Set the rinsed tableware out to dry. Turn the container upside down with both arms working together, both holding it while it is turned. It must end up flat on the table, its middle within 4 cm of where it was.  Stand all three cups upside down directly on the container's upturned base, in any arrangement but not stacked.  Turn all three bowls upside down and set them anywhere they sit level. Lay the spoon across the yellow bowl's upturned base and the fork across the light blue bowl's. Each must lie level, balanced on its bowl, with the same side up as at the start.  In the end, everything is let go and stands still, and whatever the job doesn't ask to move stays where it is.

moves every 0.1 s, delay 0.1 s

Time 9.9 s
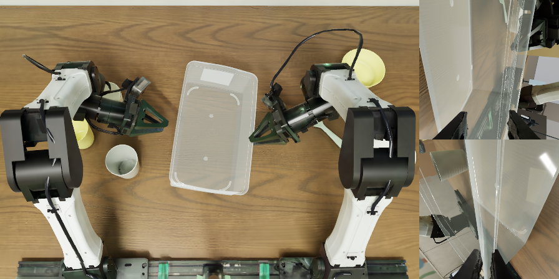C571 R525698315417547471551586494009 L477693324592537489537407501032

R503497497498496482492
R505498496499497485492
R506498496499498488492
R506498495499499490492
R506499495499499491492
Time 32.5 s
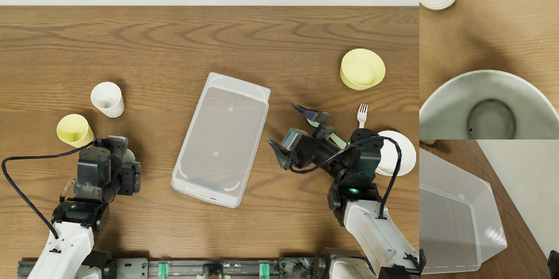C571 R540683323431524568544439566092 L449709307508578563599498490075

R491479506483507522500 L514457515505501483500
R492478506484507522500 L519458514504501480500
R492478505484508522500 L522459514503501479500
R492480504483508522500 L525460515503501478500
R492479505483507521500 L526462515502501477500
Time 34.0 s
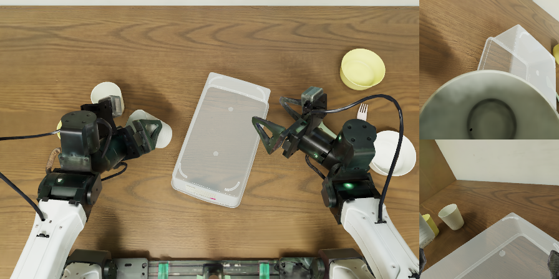C571 R530668325428516568568538563092 L469681321550556566576435499075

R490479498482502522500 L531463511500502477500
R490477498483503521500 L530464511500502477500
R490477499483503521500 L529464510499502477500
R491477498484503521500 L529464510498502477500
R491478498483503522500 L530464509498502477500
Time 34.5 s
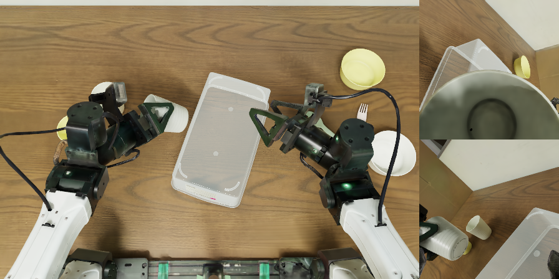C571 R526663323426513566554571546092 L479670327562540568554416500075

R491478498483503522500 L529464509499502477500
R491477498483503522500 L529465509498502478500
R491476499484503522500 L528468509497502478500
R490476500484503521500 L529470508497502479500
R490478501484503521500 L529470508497502479500
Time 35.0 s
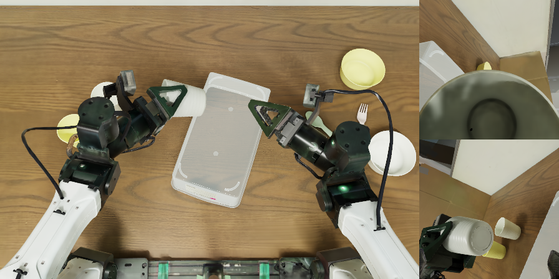C571 R522659322425509566533591525092 L489661331570522568530405499075

R489479504484504521500 L529473507497501480500
R489481505484504522500 L528476508497500480500
R490484508484504521500 L527480507497499481500
R491490510483504519500 L525485506496498482500
R486494516488503513500 L517491504496498488500
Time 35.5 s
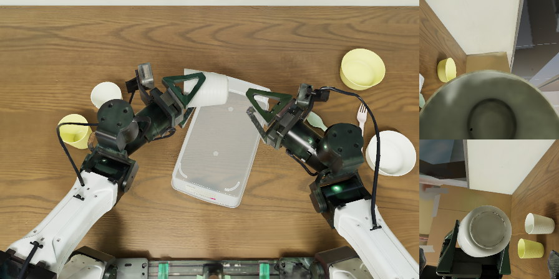C571 R518654322426504567511599507092 L499654333574505567508400499075

R482493520494502508500 L508496503496498494500
R484493518498502503500 L503497503498499497500
R486494516 L503495502
R487492514 L503495501
R488493513 L503494500
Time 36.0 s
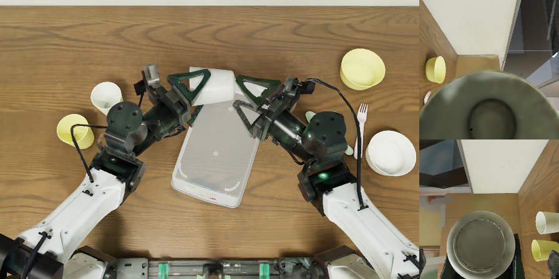C571 R512654328426504567503600497092 L501654334573503568501400504075

R489493511 L503494500
R491493510 L503494500
R492493509 L502494501
R492494509 L502494501
R491493508 L501495501
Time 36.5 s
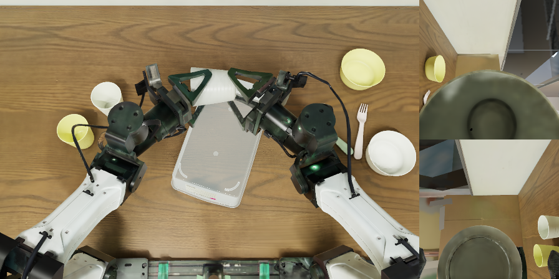C571 R509655331427504568503600497092 L502654333573503568500400504075

R491493508 L501497501
R493493506502501500495 L500498500
R496494504502501500495
R497494503502501500494
R497494503
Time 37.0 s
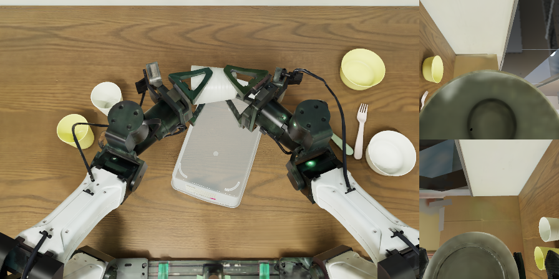C571 R507655333427504568503600497088 L502653334574502568500400503075

R497494503
R497494503
R497495502
R498497501
R499498501501500500495
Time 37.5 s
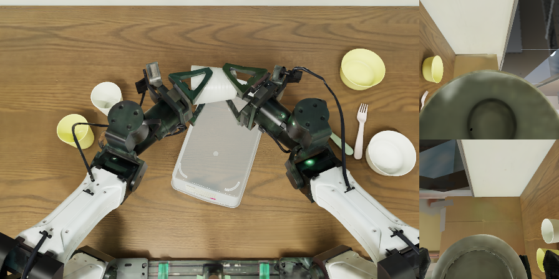C571 R507653334427503568503600498086 L502652334574502568500400503075

R500499501501500500495
R500500500501500500492
R500500500500500500492
R500501500500500500492
R500501499500500499492
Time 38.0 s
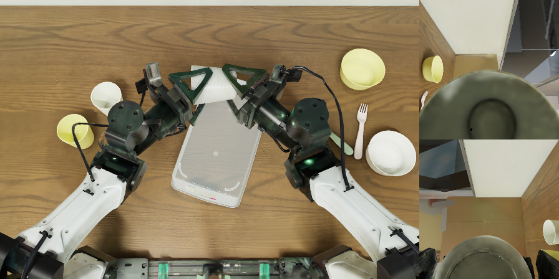C571 R506653334427502569502600499074 L502652334574502568500400503075

R500501499500500499492
R500501499500500500492
R500501499500500500492
R500501499500500500492
R500501499500500500492
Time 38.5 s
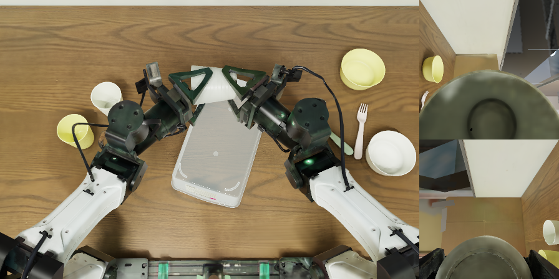C571 R507653334427502569502600499062 L502653334574502568500400503075

R500501499500500500495
R500501499500500500495
R500501499500500500506
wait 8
R500502500
hold
R500502500
R501502500
R501502500 L500501501500500500518
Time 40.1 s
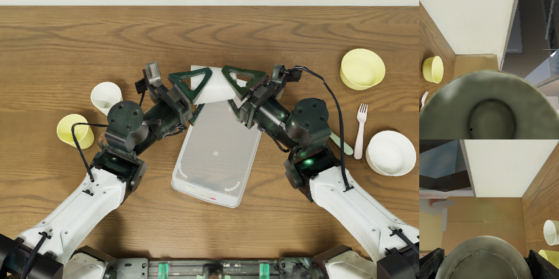C571 R506652334427502569502600499062 L502652334573502568500400503075

R500502500 L500500501500499500518
L500501501500500500511
hold
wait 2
L488502497
L477503494
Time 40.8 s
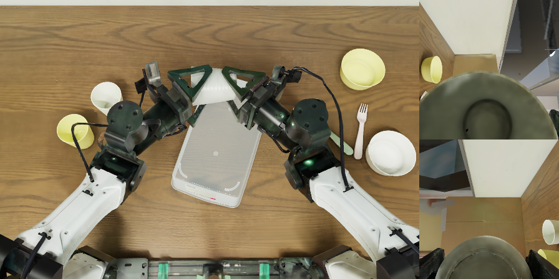C571 R506653334427503569503600499062 L502652334573501568500400502092

L465505489499499507500
L458511486496498514500
R502502501 L471509487499500513500
R504502501499500495500 L476509488501502515500
R507501502500500491500 L473513489499502519500
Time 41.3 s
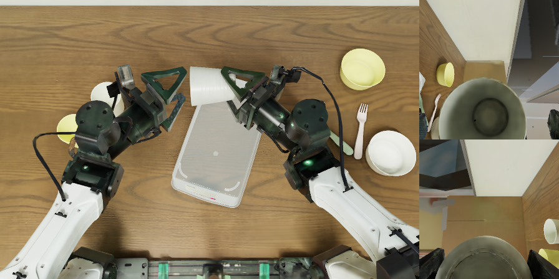C571 R506654333427504568503600498062 L489651331570511571508401507092

R509493501504499486500 L466510489501500522500
R512479503509498484500 L466500489505502523500
R512471505513497482500 L467503489505502524500
R511472507514496480500 L467508490505503525500
R507477509514495478500 L467513491505503525500
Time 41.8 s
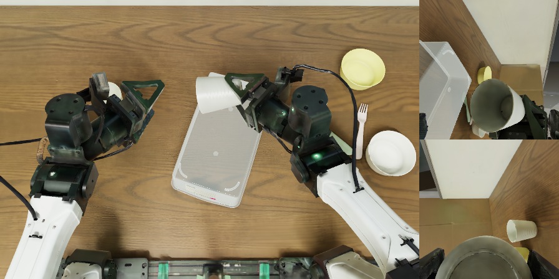C571 R511662334431527567527596490062 L475657326562534571533407516092

R504480512514495476500 L467515492504503525500
R503482515513495476500 L468518492503502525500
R503488519512497475500 L468519492503502526500
R503494520511498474500 L466521493502501526500
R503495520510498474500 L463522494501500527500
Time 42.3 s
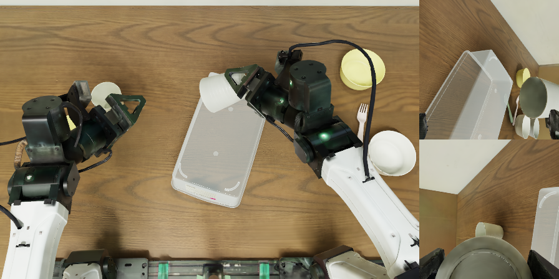C571 R513662337438545565556583497062 L462664322550552569558420518092

R501495519510497474500 L462523494501499527500
R501494520510497474500 L462524493500499528500
R501495520509498473500 L461525492499499527500
R502495520509498473500 L461529490497499527500
R502496520509498474500 L460532489495498527500
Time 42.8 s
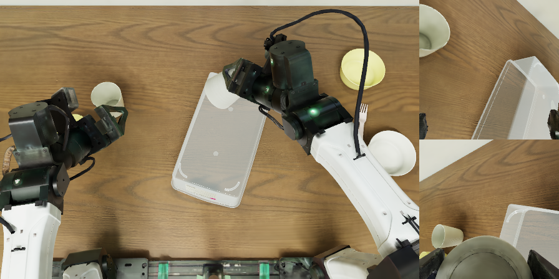C571 R514665342454562564581558503062 L449671320531563571578441519092

R503497519509498474500 L461536486493498527500
R503501516508499473500 L461541484492497526500
R503502513507499473500 L460542483491497526500
R503504511507499473500 L460541485492497526500
R504503511507500474500 L461538487492498526500
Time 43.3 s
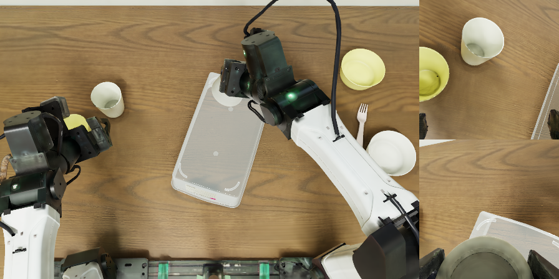C571 R515670346475572565596526509062 L435679318508571570592467523092

R504499509506500481500 L472532487492498519500
R503502509506501485500 L476531490492498516500
R503504509505501488500 L479531493493498514500
R500507507504501490500 L480534492492498513500
R499505506504501493500 L484532490491498509500
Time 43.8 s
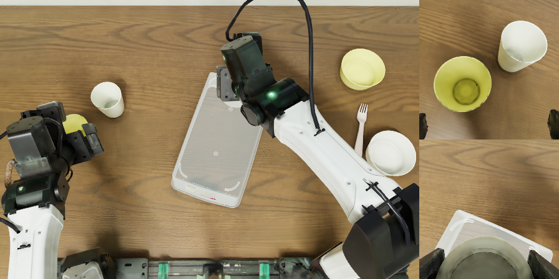C571 R517675348492574567599501511062 L425686318489571569596489525092

R499506505503501496500 L487530492492499507500
R500508503 L490528494493499505500
R500512501 L491529493492499503500
R500515500 L492529493492499503500
R499514500 L493527493493499502500
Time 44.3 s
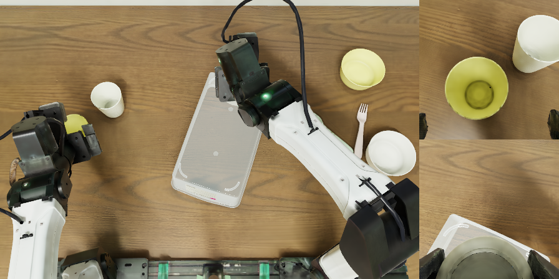C571 R517676349494572569599498511062 L423689319485571568596495526092

R499513500 L493528492493499502500
R499513500 L494527492493499502500
R499510500 L495525491493499502500
R499508500 L496523489493499501500
R499506500 L497521489494499501500
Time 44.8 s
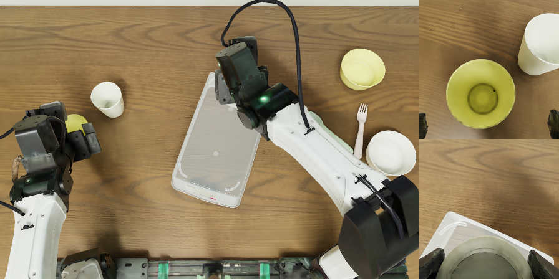C571 R517679349494572569599497511062 L421692321484572568596497526092

R499505500 L497520489494499501500
R499505500 L497520489494499501500
R499505500 L497519489493499501500
R499505500 L497515491495499501500
R499503499 L498509495497500501500
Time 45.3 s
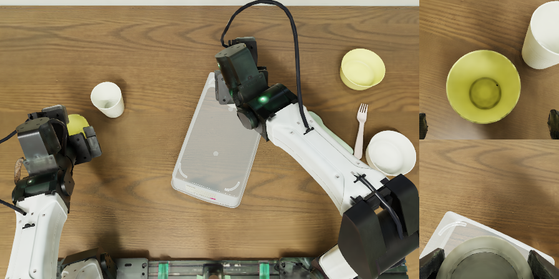C571 R517680349495572569599497511062 L421695319483573566596498527092

L499505496
hold
hold
hold
hold
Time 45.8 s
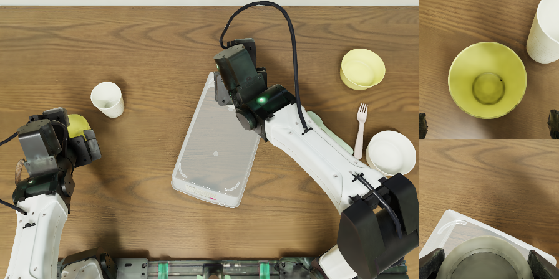C571 R517681349495572569599496511062 L420697318482575564596500527092

R500500500500500501525 L498507506
R500499500500500501525 L496514513
R500490496500500500514 L495522519
R501479492 L494526520
R501471490501500502500 L495524519
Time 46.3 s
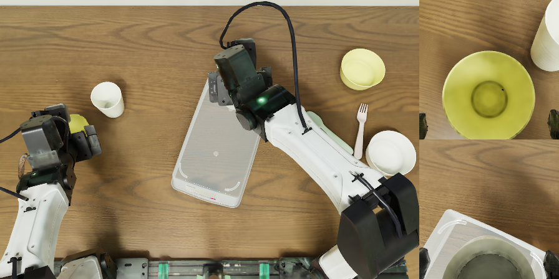C571 R517682348496574568599495511086 L419702323482574565596500527092

R499459493504500505500 L496522516
R498451496506501509507 L497515513
R497450497506501512507 L497510511
R496456496505501515500 L498503508501500500495
R495462495503500518500 L499499507501500500495
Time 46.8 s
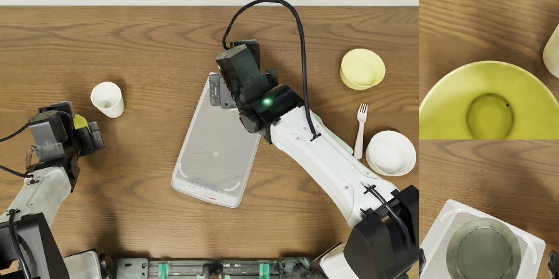C571 R518676344495574567599497510092 L417710327483576563596500527092

R497465495502500520500 L499495506502500500492
R498468494501500522500 L499495507502500500492
R500471493501500523500 L499495507502500500492
R500476491500500523500 L499495507502500500492
R500480489498500523500 L500483507502500499492
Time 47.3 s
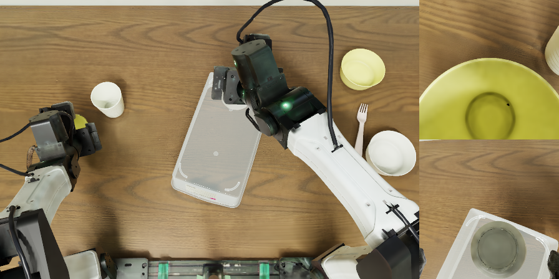C571 R517668343481570568598518509092 L417711327483576562596500527078

R499481489498499523500 L501471507503500498492
R500481488499499523500 L505458507504501492492
R500482486499499522500 L508447509507502487495
R500484485498499521500 L515444511509502482495
R500485486498499521500 L523445511510503479506
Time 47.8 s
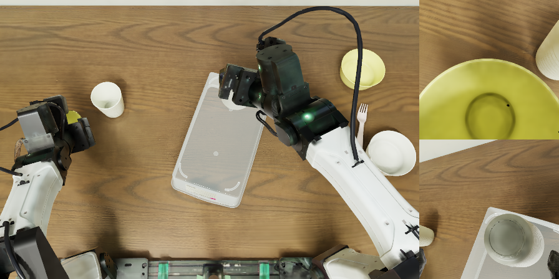C571 R517664339464564568590543507092 L418700327489579561596492528074

R500486488499499517500 L523456509509503481500
R501486488499499517500 L528458508509503480500
R501486488499498517500 L533459506507503478500
R502486489499499515500 L530462506507503480500
R501486488499498516500 L535461507508503480500
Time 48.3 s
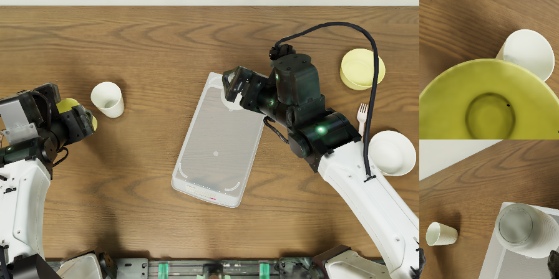C571 R517663337455558568582558505092 L425689329506577564593472525074

R501486487500498517500 L541463505507503478500
R502487488499498515500 L539467504506503480500
R501487487499498515500 L543467504506504479500
R501486488499499517500 L546468503505504477500
R502487488499499515500 L543472502505504480500
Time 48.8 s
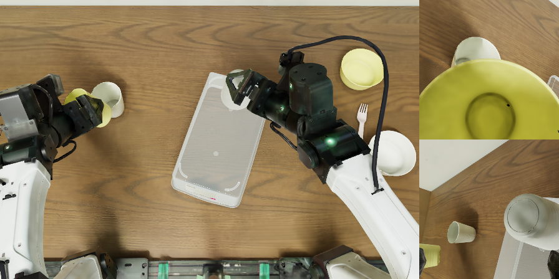C571 R518661334446550568571570504092 L436680331522570568585452522074

R502487487499498515500 L544471502505503479500
R502487487499498516500 L547470502505503477500
R502488488499498514500 L543475500504503479500
R502488487499498515500 L545479497502504478500
R502487487499498516500 L548483495501504477500
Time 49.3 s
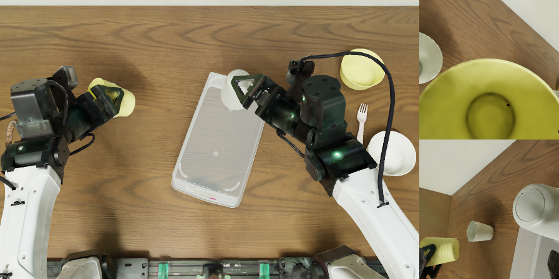C571 R518660331440541568558581502092 L450671333538558572573433516074

R502488488499498514500 L543489493499504479500
R502488487499498515500 L544490492498504478500
R502488487499498516500 L546488493499504477500
R503490487498498514500 L541490491498504479500
R502490487498498514500 L541490490496504478500
